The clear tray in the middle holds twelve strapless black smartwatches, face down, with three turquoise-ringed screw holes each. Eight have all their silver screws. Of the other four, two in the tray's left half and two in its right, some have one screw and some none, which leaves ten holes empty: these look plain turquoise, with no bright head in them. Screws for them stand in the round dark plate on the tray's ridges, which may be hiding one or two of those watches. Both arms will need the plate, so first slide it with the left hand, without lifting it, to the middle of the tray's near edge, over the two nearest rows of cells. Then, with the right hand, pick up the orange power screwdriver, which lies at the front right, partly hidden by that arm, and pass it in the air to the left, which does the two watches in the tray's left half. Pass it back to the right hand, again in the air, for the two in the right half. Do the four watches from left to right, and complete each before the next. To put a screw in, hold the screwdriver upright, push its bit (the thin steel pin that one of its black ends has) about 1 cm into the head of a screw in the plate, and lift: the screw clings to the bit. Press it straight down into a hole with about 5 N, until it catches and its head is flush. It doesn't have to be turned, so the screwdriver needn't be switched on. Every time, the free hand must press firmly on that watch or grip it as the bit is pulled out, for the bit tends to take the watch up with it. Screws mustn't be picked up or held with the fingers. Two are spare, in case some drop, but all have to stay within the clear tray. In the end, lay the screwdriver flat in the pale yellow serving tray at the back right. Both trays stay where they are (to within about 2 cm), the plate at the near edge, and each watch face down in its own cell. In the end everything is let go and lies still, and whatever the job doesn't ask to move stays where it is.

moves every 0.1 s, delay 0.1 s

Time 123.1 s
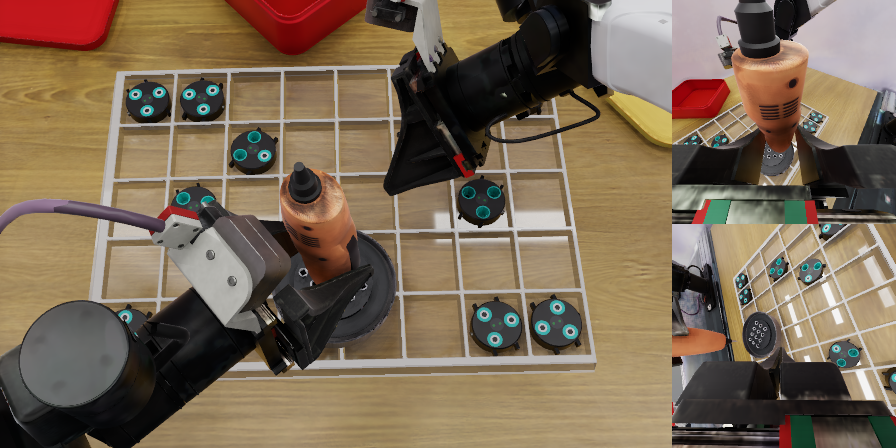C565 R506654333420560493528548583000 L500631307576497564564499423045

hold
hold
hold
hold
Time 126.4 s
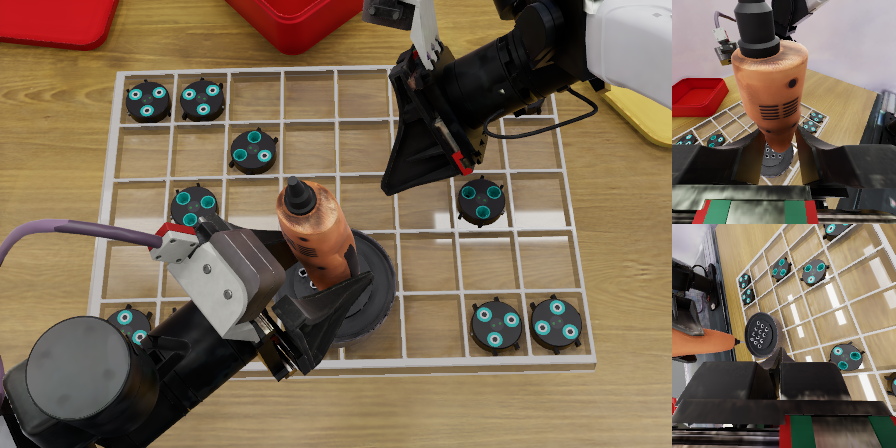C565 R506654333419558490526550583000 L501634307576494564564497424045

L501515500496500504490
L501519501495500505490
L501521501495500506490
L500519501496500506490
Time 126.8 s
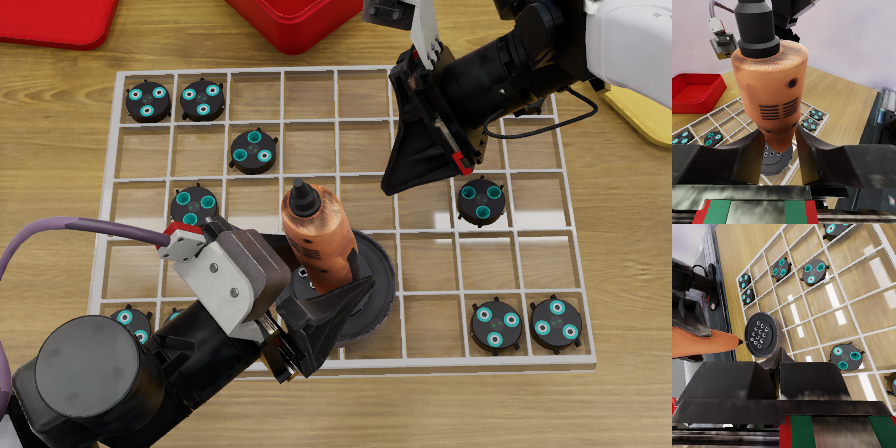C565 R506654333419558490526549583000 L501637307576497564564496424045

L500519500496500506490
L500520500496500506490
L498524499495500508490
L496526498495500509490
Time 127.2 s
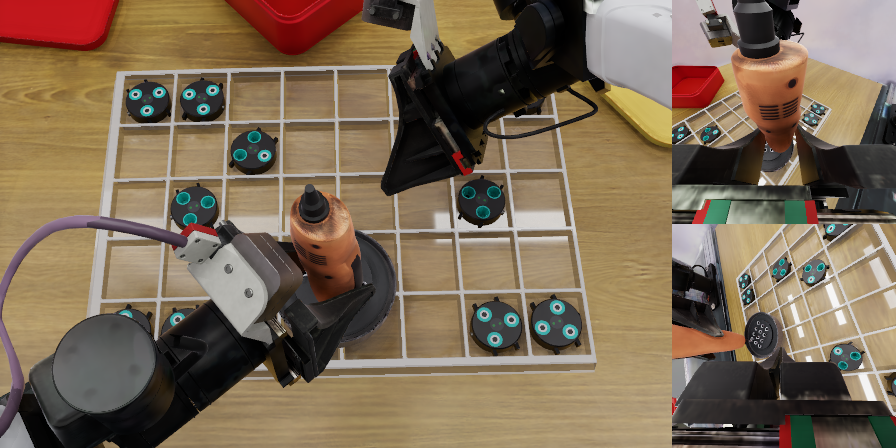C565 R506654333419558490526549583000 L501641307576501564564496424045

L493532496493500511490
L491539494492500512490
L491539494492500512490
L491538494492500512490
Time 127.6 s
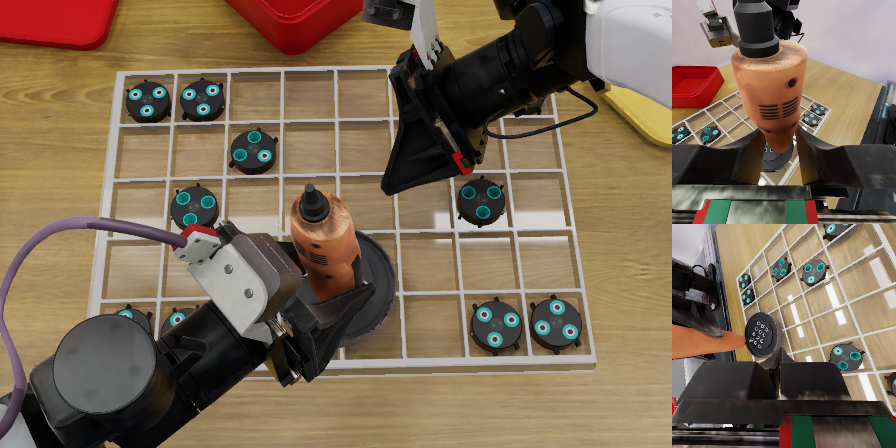C565 R506654333419558490526549583000 L501641307576501565565496424045

L493531496493500511490
L495524497494500509490
L497515499496500506490
L499506500498500504490
L499501500499500503490
L500496500499500501490
L499491500500500500490
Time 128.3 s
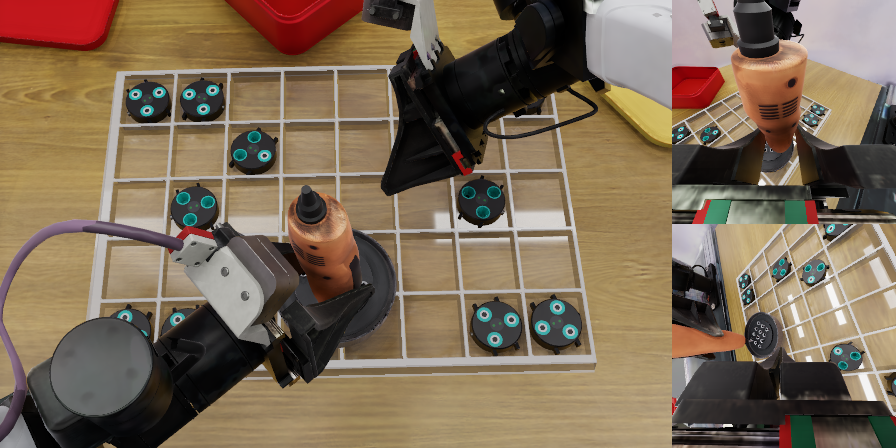C565 R506654333419558490526549583000 L501641307576500565565496424045

L499486500502500498490
R499500502501501500500 L501476497504502496490
R498499504501502501500 L502468494506504493490
R489495514503506504500 L495466496509506494490
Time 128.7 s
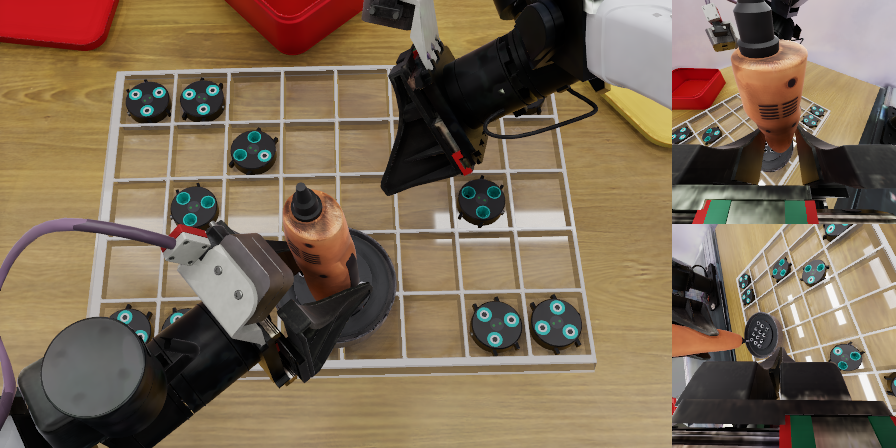C565 R505654333419558490526549583000 L500638307576498565564496424045

R482492523504509507500 L489467500511507495490
R471494524503512509500 L477478509512505498490
R463497522501513510500 L466487519512502501490
R458502515499512510500 L464492521512500503490
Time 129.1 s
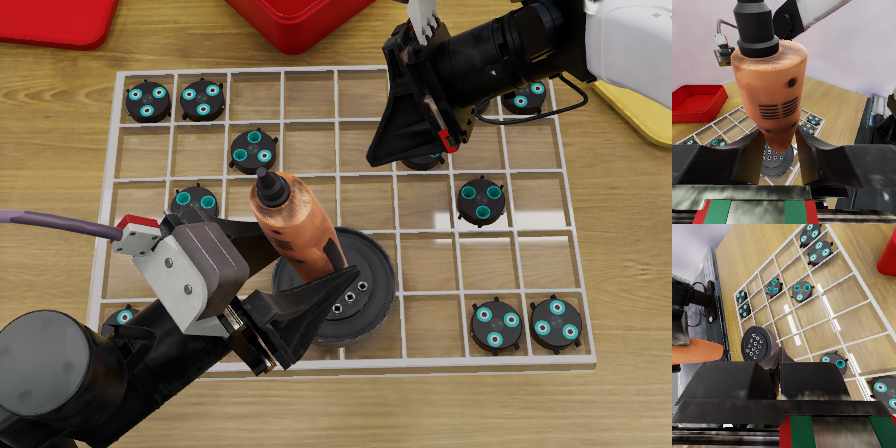C565 R501652340416554500530547583000 L496630308578489561562497421045

R456508510498511509500 L465493520511500503490
R457510509498511509500 L468491518511500503490
R459511510498511509500 L467491519511500503490
R469508509498509507500 L476492514509500503490
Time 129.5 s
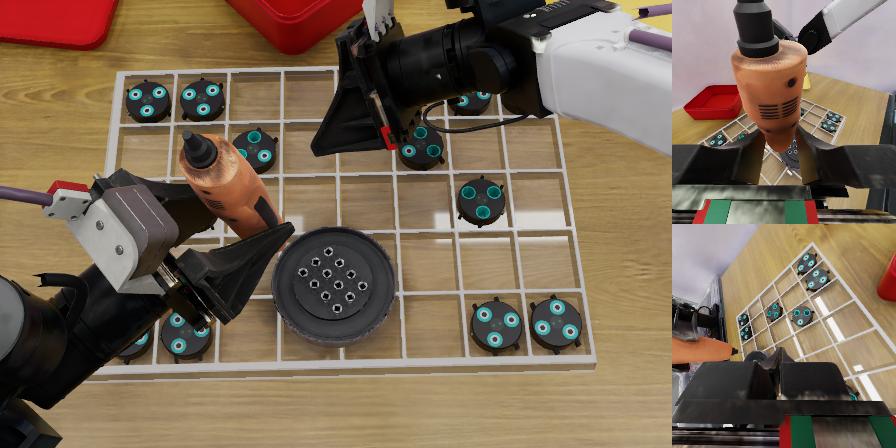C565 R489653343412546506532551580000 L484631317575487565566502425045

R470511505498508506500 L477501514506501504490
R471514501498507504500 L478510514502501505490
R472516499498506503500 L478515515500501505490
R479515497498504502500 L478516516498499505490
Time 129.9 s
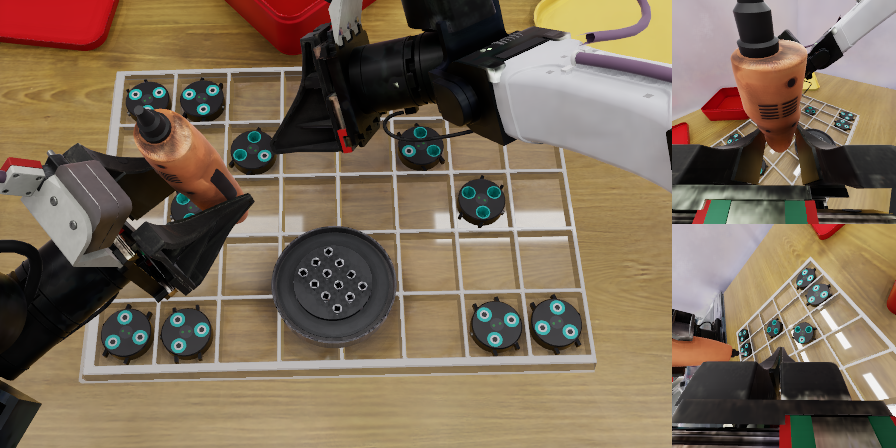C565 R480656345410541511534555577000 L476632323574487566567505426045

R488510499499503501500 L485513512498500503490
R495504502500503501500 L488510510499501503490
R497502502501503501500 L489507510499500502490
R497503501 L490504510
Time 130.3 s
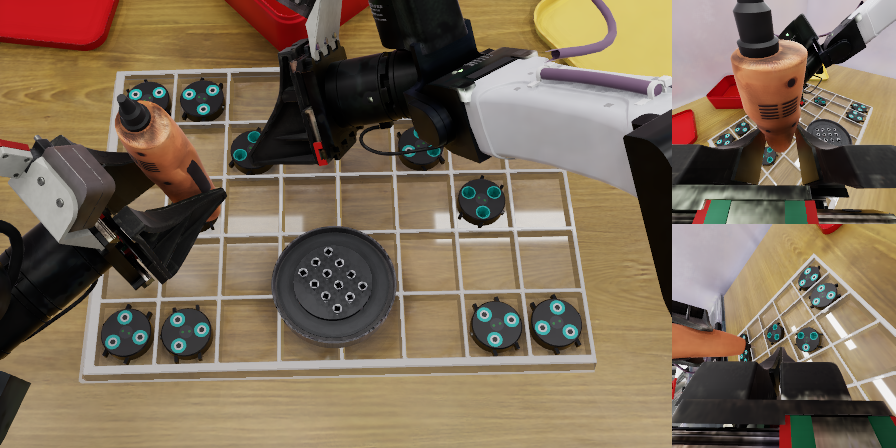C565 R476659344409541511534557575000 L471639327573493569569504428045

R498503500 L492500509501500501490
R498505499 L493499509501500501490
R499505499 L493498510
R499506498 L493497511501499501490
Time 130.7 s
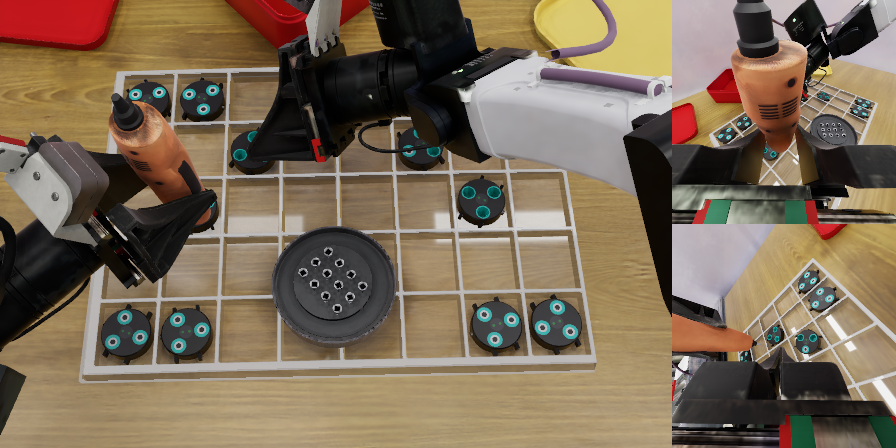C565 R475658345409540512535557575000 L468641328572496569569503428045

R499506498 L492498512
R499505497 L494496512501498501490
R499502498 L495495511
L497494509
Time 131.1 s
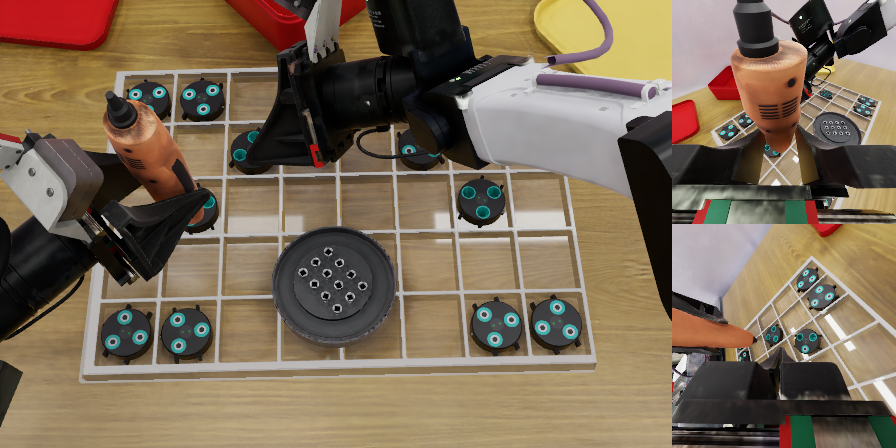C565 R475659345409540513536556575000 L467643329572497570570502428045

L497494509
L497494509
L497494509
L498495508
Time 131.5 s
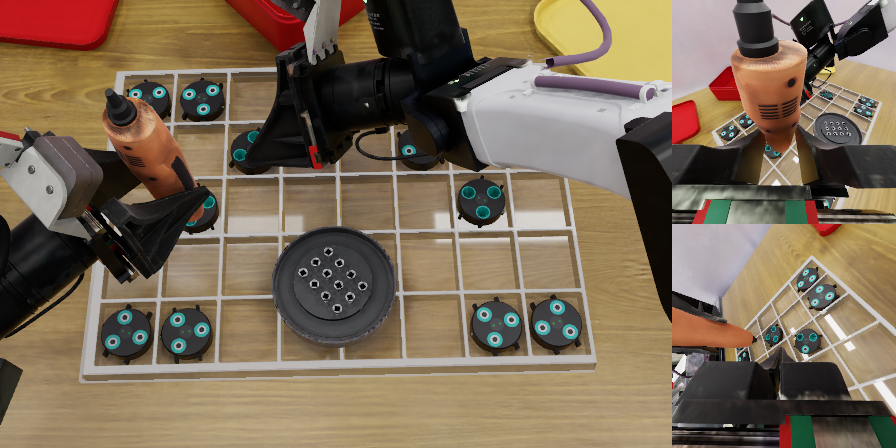C565 R475660345409540513536556575000 L467642330571497570570502429045

L498498504
hold
hold
hold
